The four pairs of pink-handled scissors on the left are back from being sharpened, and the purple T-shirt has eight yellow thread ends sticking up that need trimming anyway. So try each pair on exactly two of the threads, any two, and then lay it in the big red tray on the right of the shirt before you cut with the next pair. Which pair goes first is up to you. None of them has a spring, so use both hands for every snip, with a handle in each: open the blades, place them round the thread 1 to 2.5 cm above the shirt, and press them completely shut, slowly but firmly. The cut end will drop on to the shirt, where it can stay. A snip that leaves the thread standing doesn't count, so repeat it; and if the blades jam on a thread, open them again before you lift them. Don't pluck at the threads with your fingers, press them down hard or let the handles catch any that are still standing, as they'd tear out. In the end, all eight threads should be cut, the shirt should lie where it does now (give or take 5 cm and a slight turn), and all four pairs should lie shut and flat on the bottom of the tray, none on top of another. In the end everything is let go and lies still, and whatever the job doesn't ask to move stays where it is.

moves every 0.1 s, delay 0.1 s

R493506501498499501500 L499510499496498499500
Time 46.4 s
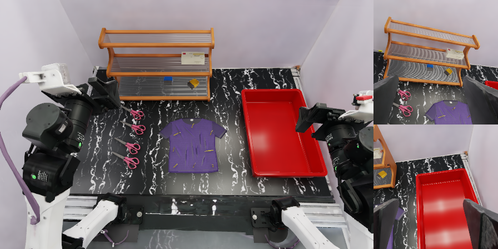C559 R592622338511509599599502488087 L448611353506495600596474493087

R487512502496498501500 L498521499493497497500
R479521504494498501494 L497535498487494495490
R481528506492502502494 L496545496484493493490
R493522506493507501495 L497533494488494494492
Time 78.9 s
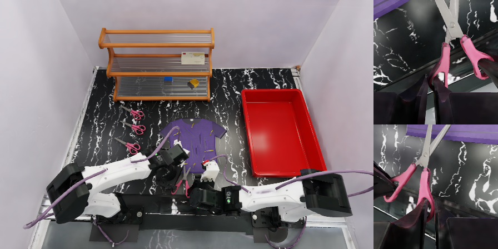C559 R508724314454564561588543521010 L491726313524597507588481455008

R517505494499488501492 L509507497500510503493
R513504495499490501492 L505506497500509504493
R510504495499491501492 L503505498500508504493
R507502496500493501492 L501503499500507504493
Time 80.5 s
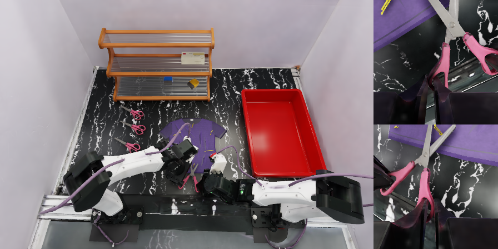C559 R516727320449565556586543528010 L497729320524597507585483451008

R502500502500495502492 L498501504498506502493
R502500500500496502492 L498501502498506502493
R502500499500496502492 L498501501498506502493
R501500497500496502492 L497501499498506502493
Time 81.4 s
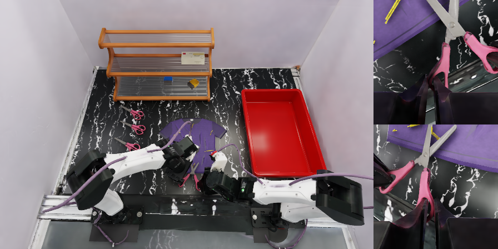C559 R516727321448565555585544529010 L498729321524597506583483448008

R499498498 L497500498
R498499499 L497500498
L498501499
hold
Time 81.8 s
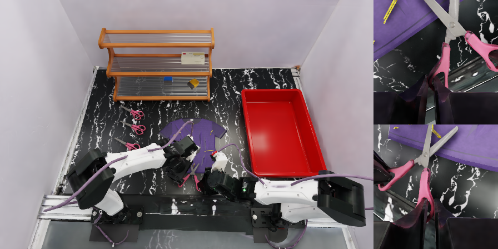C559 R516727321446565554584545530010 L497729321523597504582483446008

hold
hold
R498499500500503500492 L500500499500497501493
R497499499500505500492 L500499498500496501493
R495499499499509499492 L501499497500492501493
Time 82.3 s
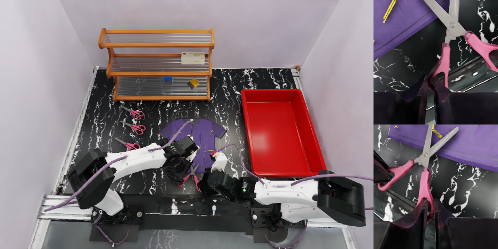C559 R516727321446565554584545531010 L497729321523597504582483446008

R493499499499513498492 L502498496501488501493
R493498500499515498492 L503498496502485502493
R494498501500516498492 L505498497503484502493
R496498501500517498492 L507498497503484501493
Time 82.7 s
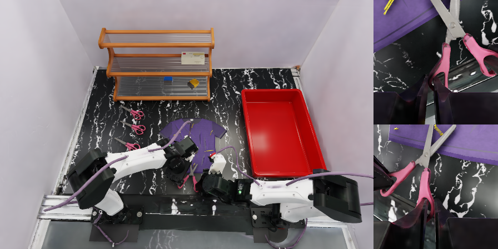C559 R514727320451566557587544524010 L497729319520598503587484453008

R495497502501517498492 L507497498504484501493
R495497503501518498492 L508497499504484501493
R496497503501518498492 L509497499504484501493
R497496504501518498492 L510497500504484501493
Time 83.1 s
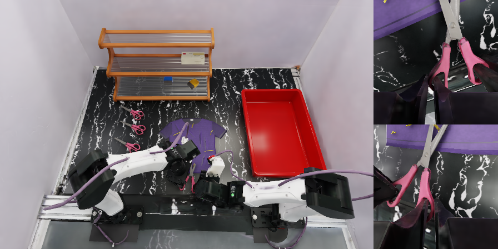C559 R512727319459567562590542513010 L498729318517598506592486464008

R497496504502518497492 L511496500504484501493
R499497505502515498492 L511497501504487500493
R499497505502511498492 L510498502504490499493
R502498506502508499492 L510498503504493498493
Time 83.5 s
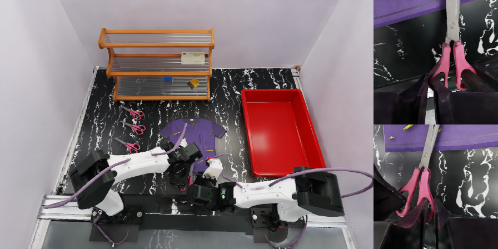C559 R510727318468568566591541502010 L498729317513599508596490475008

R503497505502507499492 L509497503504496498493
R503497506503506500492 L508498504504497498493
R502497505503506500492 L508498504504498498493
R502498505503505500492 L507498504504498498493
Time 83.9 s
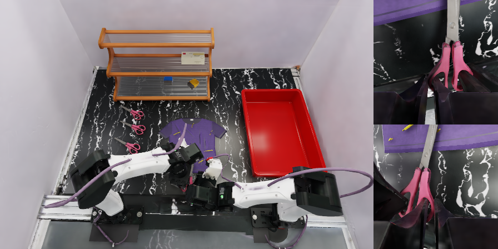C559 R510727318469568566592540501010 L499729317513599509597490477008

R502498505502505499492 L507498504504498498493
R502498504502504500492 L506498503503499498493
R501498503 L504498503
L503499502
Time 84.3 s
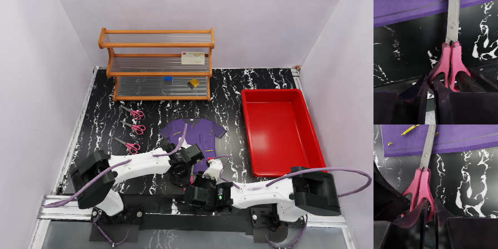C559 R511726319472567569592539498010 L500729317513598512597490479008

L502499501
L502499501
hold
hold
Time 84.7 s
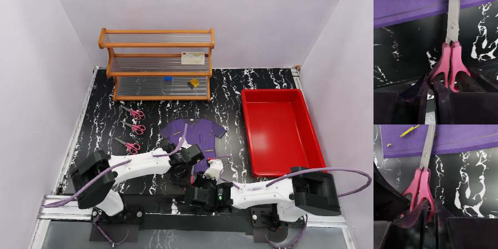C559 R511726319473567569592539498010 L501729317513598512597490479008

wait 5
R499499500 L500499501500499499514
R500499500 L499499501500499499506
L499499501500499499505
L498499500
R500500498 L497499499
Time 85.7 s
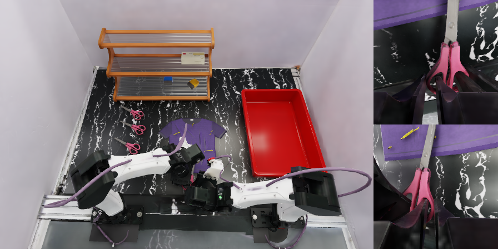C559 R511726320473567570592540496010 L501728318514598513597489479013

R500500498 L497500499
R500500498 L497500499
R500501498 L497500499
R500501498 L497500499
R500501498 L497501498
R500501498 L498501498
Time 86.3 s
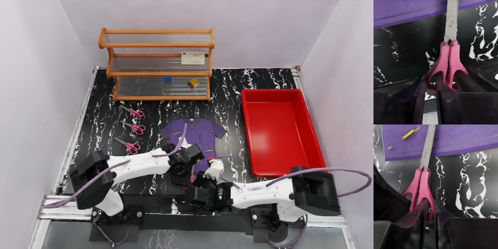C559 R511726320473566570591540497010 L501728318514598513597489479013

R501501498 L499502498
R501501498 L499502498
R501501498 L499502499
R501501498 L499502499
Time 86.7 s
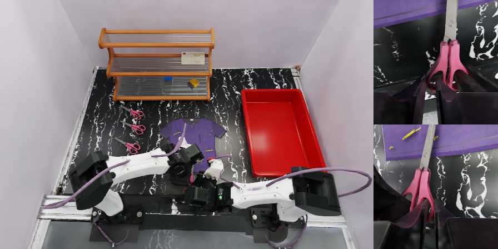C559 R511726320473566570591541497010 L501728318515598513597488479013

R501501498 L499502499
R501501498 L498501499
R501501498 L497499500500499500500
L496495501501499498500
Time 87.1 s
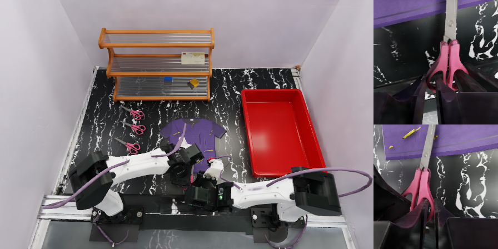C559 R511726320473566570591540497010 L501728317515598513597488479013

L496491502502499497500
L495482504504498494500
R502502500 L496476506506498492500
R502503500 L493470509506498494500
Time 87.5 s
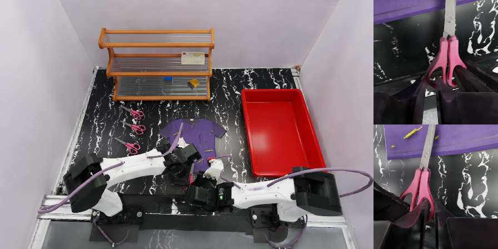C559 R511726320472566570591541498010 L500725317519597514596484479013

R502503500 L489467511505498497500
R500500495 L480470516503495502500
R498497490 L474471520502493504500
R498488487 L468475523503490505500
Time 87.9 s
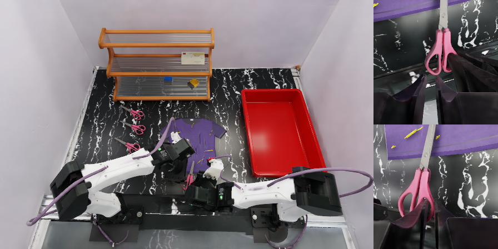C559 R511726319472566569591541498010 L499716319526595517596477483013

R497478485 L464481524503489505500
R502464496501502499492 L464488523503488506500
R509455507502504499492 L465494524503487506500
R514460512502504499492 L472496519503491506500
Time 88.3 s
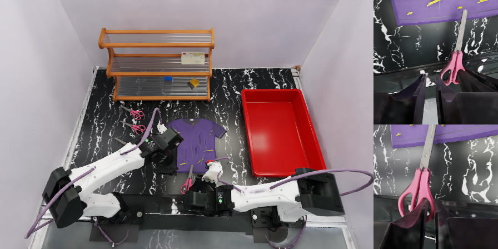C559 R510721315471568568591541498010 L491711326523595520597477497013

R519462518502505498492 L474498518503491505500
R524466522502505496492 L473500517503491506500
R526466524502504495492 L471501518503490506500
R529468527502503496492 L468503518502489507500
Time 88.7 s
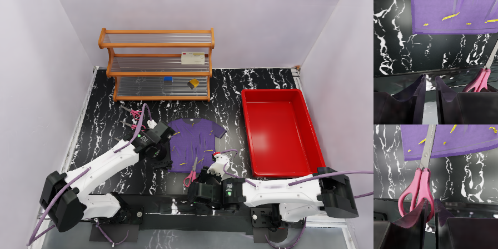C559 R514710319473566570590543494010 L486710331522595524597476508013

R532473528502502496492 L467505518502488507500
R534479530501502496492 L466505518502488508500
R525489519500499495492 L473505513502492508500
R525498518499498494492 L473504513502492508500
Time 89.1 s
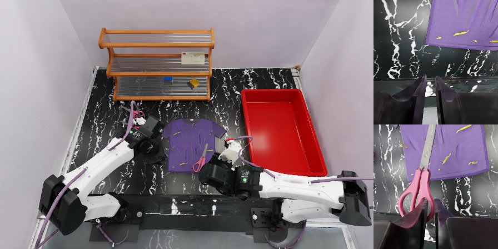C559 R523700330477564574589545489010 L479711336518595526595476521013

R527505518498498494492 L472504514502491508500
R533507524498499494492 L468505517502489508500
R524503520499499497492 L473504514502492508500
R519500519500497498492 L474504513502492508500
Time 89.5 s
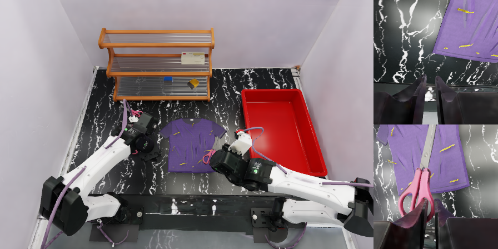C559 R533700337482565574590541485010 L474711340515595528593477530013

R518501521500496499492 L474504514502492507500
R524503527500497499492 L470505517502490507500
R518502521 L474504514502492507500
R515500520500496500492 L476505514502493508500
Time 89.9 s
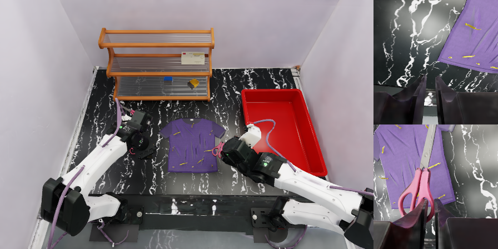C559 R542700344486565575590540482010 L469711344512595529589477539013

R514499522500495500492 L477505514501493508500
R522500529500497501492 L473505517501490508500
R516500523 L476505515501492508500
R513499521501495501492 L477505516501492508500
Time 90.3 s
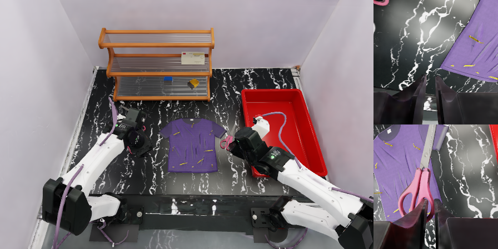C559 R551701352489566575589540478010 L465711346509595530586478545013

R513498523502495501492 L478504516502492507500
R520498530502496501492 L475504518501490507500
R515499525502497501492 L478503516501492507500
R513501525501495501492 L478504516501492507500
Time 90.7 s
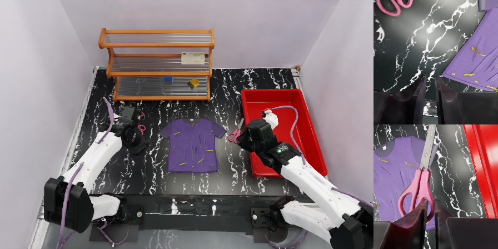C559 R559700359491565576588540476010 L460712349506595531583478551013

R513500527501495501492 L479504516502492507500
R520499534501496501492 L476504518502491507500
R514496528502497501492 L479503516502492507500
R511491531504495502492 L479505515501492507500
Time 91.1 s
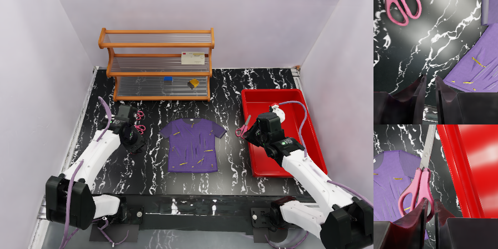C559 R568704365493567574588539473010 L457713352503595532580479557013

R511484535507495503492 L479506514501492507500
R518482543507497503492 L476507515501491507500
R514483537507497502492 L479507513501492507500
R513484537507496502492 L479509512500492507500
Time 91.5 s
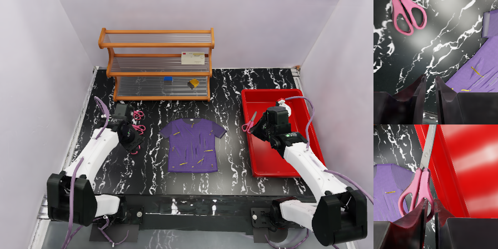C559 R575705372495568573587539470010 L454714354501595532576479561013

R515484538507496502492 L479511510500493507500
R521485543507497502492 L476514510499492507500
R517486537506498501492 L478513508499493507500
R515491535507496501492 L480514507499493507500
